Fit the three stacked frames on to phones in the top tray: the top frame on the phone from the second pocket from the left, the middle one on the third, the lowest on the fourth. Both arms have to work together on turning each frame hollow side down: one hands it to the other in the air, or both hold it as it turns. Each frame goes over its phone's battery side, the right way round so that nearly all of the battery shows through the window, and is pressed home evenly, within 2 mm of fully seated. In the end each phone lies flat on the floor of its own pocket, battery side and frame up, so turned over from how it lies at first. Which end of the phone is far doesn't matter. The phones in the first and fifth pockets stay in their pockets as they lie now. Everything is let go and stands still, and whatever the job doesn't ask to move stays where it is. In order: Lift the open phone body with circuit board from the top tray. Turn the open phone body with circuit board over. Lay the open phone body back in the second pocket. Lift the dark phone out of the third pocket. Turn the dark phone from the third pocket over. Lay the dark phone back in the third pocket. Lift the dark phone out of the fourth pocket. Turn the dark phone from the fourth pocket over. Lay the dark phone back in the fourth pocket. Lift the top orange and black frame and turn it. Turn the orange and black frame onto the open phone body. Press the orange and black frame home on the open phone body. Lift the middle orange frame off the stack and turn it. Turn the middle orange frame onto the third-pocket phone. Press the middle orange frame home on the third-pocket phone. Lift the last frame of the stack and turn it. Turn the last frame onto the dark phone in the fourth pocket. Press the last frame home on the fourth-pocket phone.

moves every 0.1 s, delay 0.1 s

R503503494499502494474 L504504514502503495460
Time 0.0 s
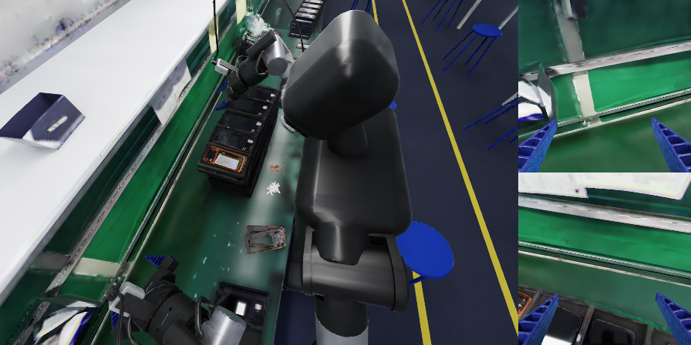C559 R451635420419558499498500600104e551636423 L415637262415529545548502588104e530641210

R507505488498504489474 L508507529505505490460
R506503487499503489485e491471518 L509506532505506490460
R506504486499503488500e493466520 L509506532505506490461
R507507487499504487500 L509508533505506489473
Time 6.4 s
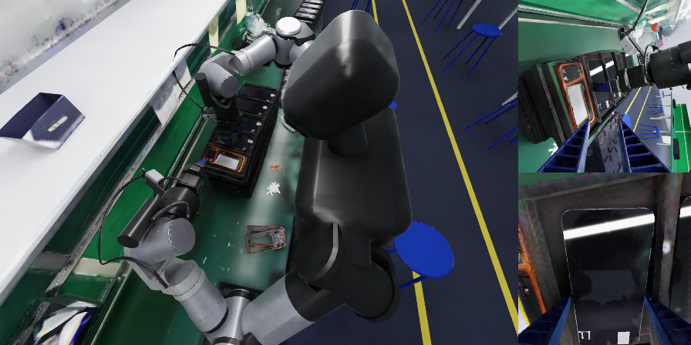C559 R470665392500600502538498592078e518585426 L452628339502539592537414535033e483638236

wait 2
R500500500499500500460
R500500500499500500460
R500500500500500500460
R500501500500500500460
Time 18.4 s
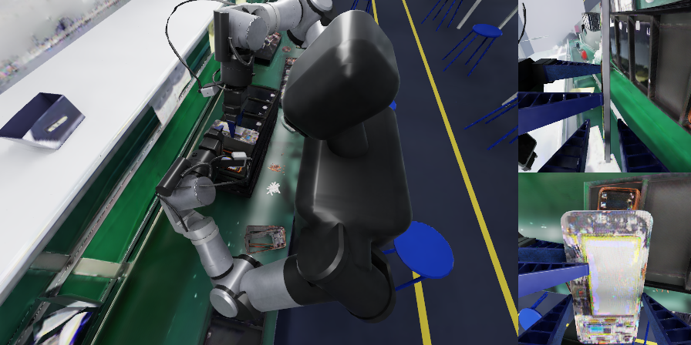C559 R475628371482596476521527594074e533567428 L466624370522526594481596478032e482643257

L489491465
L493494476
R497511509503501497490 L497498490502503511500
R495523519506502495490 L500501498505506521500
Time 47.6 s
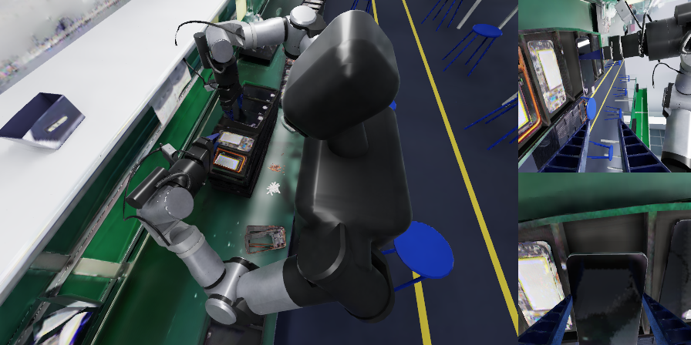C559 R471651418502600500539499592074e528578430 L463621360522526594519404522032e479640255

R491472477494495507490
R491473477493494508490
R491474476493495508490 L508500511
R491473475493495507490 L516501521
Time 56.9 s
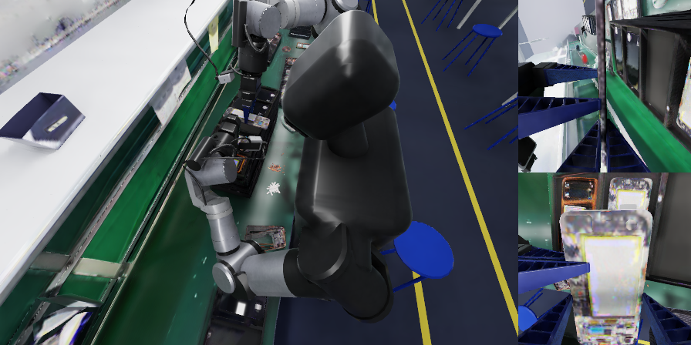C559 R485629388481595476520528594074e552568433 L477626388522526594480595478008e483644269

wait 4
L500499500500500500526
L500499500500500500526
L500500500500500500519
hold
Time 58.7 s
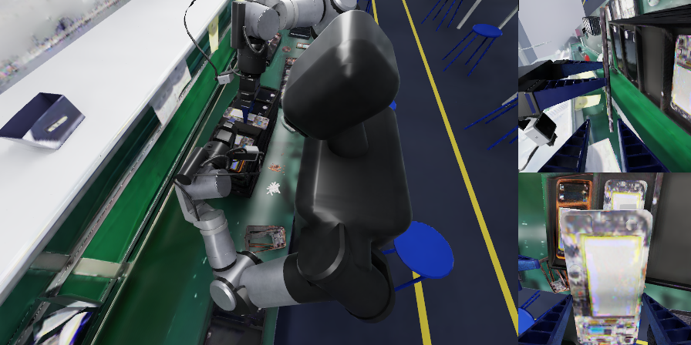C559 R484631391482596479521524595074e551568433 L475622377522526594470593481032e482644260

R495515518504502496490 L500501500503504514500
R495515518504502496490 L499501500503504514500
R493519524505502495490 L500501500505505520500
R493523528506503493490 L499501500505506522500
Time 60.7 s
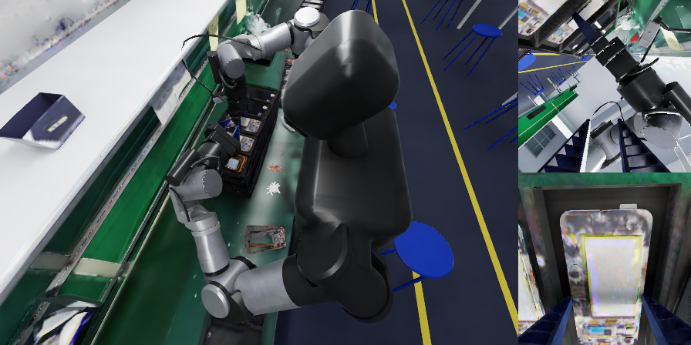C559 R477665417500600501531499595074e533581433 L475622377522525594432434533032e478639257

L500501500507510535500
L499502500507509535500
L500502499508510536500e499499503
R500492499 L500502499508510536500e499499503
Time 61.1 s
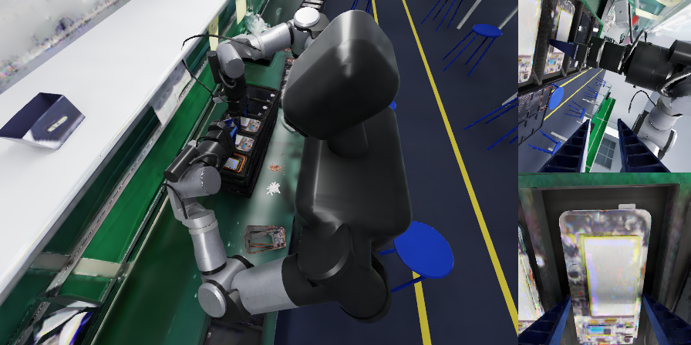C559 R477665418501600501531499595077e533580433 L475622377522525594481406530032e476638258

R500483499 L499500500508509535500
R504480512500500500496 L499500500504505520500
R507479525500500501492 L500501500500501505500
R506486521500501501495
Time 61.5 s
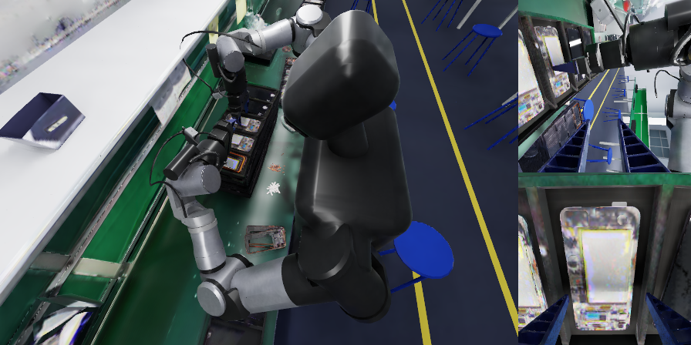C559 R478659420502600501530499595080e535579433 L475622377522525594519404521032e476637258

R505494521
R508498526
R511499530
R507500517
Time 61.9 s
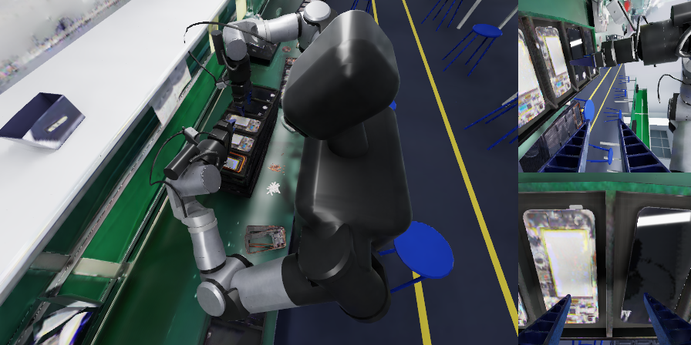C559 R481656430500600501530499595078e540577434 L475623377522525594520404521032e476637258

R506501514
R506501514
R506500515
R505500511
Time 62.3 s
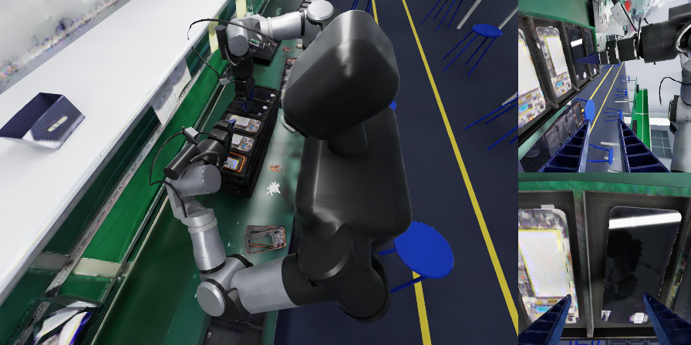C559 R483656437500600501530499595078e542577434 L475623377522526594520404522032e476637258

R504500510
R504501508
R504500507
R504500506
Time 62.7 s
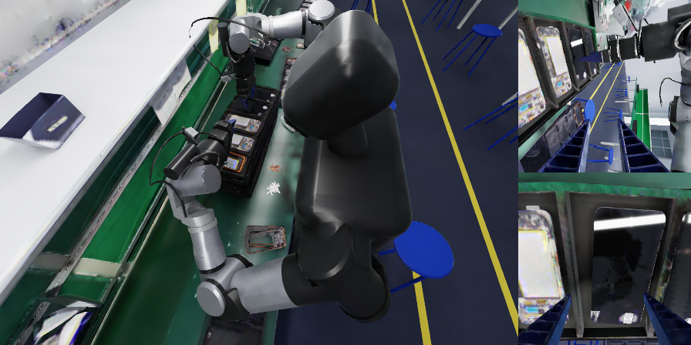C559 R484656440500600501530499595078e543577435 L475623377522526594520404522032e476637258

R503500506
R503501506
R503501505
R502500503
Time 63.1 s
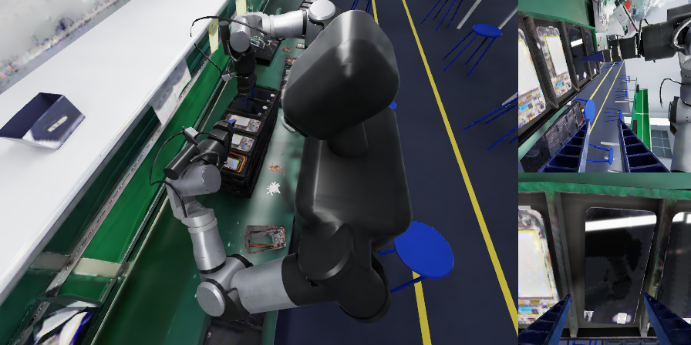C559 R485656442500600501530499595078e544577435 L475623377522526594520404522032e476637258

hold
hold
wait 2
R506505500503503498500
R509508499505505497500
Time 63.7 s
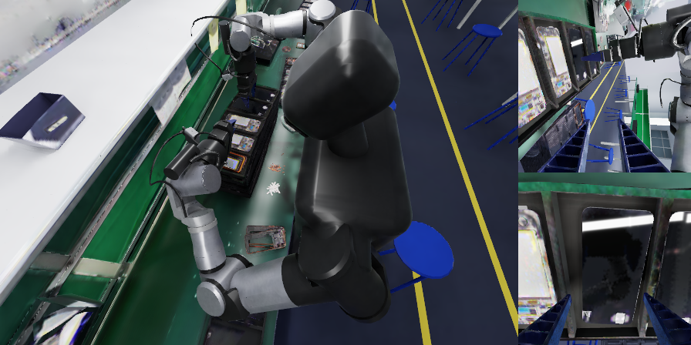C559 R486656443501600501532498595078e544577435 L475623377522526594520404522032e476637258

R509508498504504497500
R507506499503503498500
R506505500503502499500
R505505499503502499500
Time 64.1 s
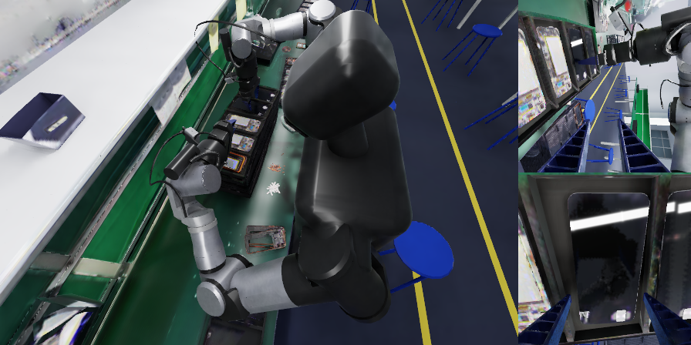C559 R489659442504600507537492593078e544577435 L475623377522526594520404522032e476637258

R504504499502502499500
R502505500
R500506500
R500506500
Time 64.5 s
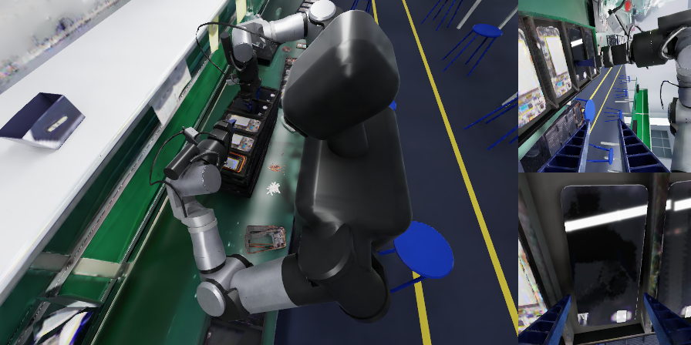C559 R490661442505599509539490592078e545577435 L475623377522526594520404522032e476637258

R500503500
hold
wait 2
R500503500
R499505500
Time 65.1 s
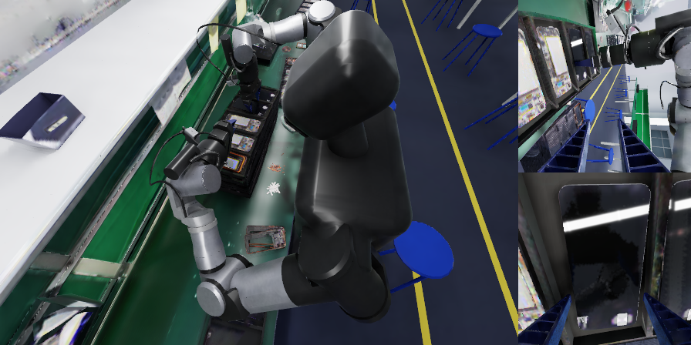C559 R490662442505599509539490592078e545577435 L475623377522526594520404522032e476637258

R500505501
R500503502
R501503502498500501500
R500503501496500502500
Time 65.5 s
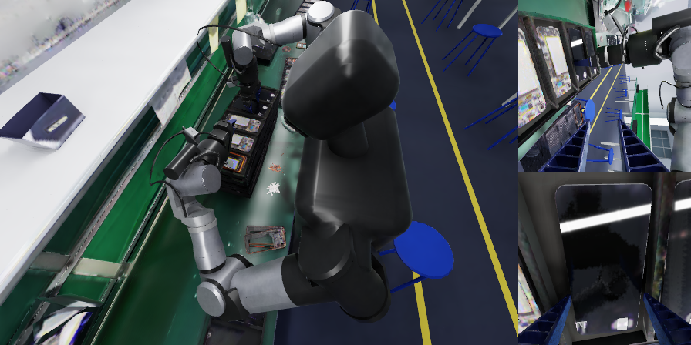C559 R490663442505600508539490592078e544578435 L475623377522526594520404522032e476637258

R500502500496500502500
R500502499496500502500
R499502498497500502500
R499501499497501501500
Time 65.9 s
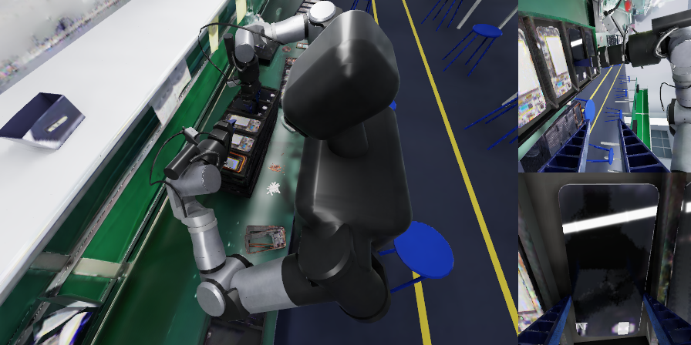C559 R490664442502600503538497592078e546577435 L475623377522526594520404522032e476637258

R500501499
hold
hold
hold
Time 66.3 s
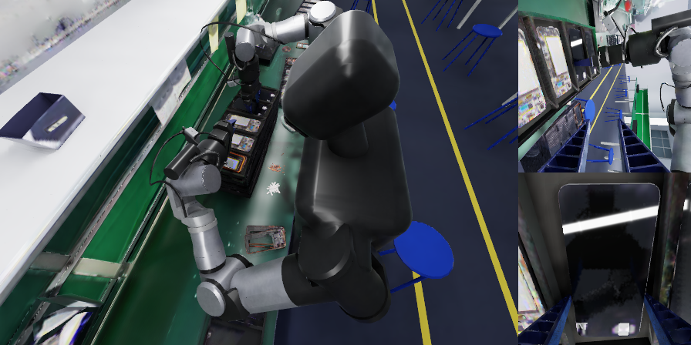C559 R489664442502600500539499592077e546578435 L475623377522526594520404522032e476637258

hold
R500500500
R500499500
R500499500500500500460
R500499500500500500460
R500499500500500500460
R500499500500500500460
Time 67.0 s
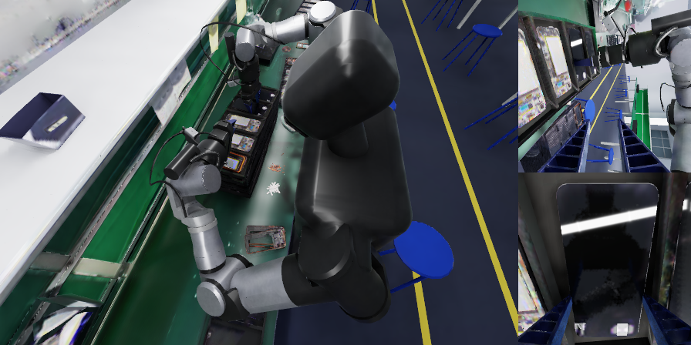C559 R490664442502600501539499592074e546577435 L475623377522526594520404522032e476637258

R500500500500500500460
R500487500
R500473500
R493464496
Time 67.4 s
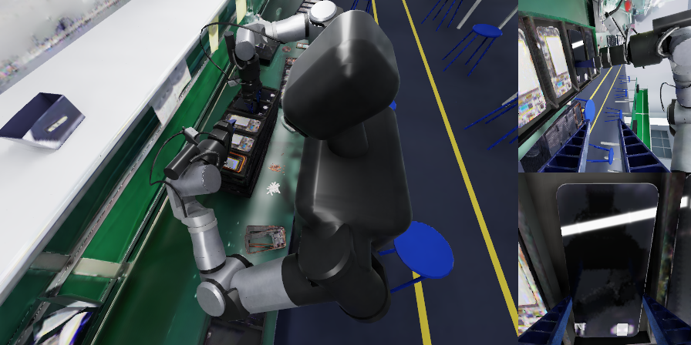C559 R491662441503600500539499592074e546577435 L475623377522526594520404522032e476637258

R490464491500499503490
R490468490500499503490
R488475484498498503490
R483480475496497505490
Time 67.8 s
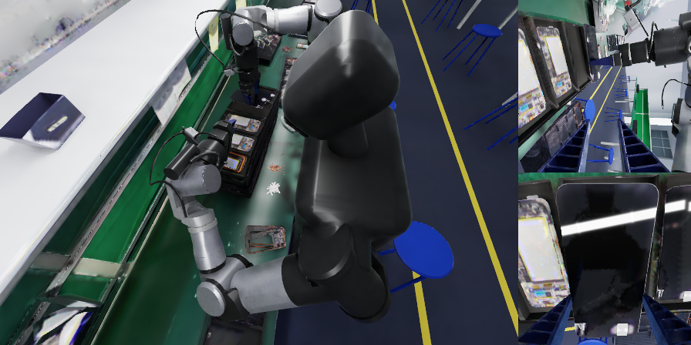C559 R488649438501600499538500592074e547574434 L475623377522526594520404522032e476637258

R481482472496497506490
R482483472497497505490
R481483471497497505490
R481483472496497505490
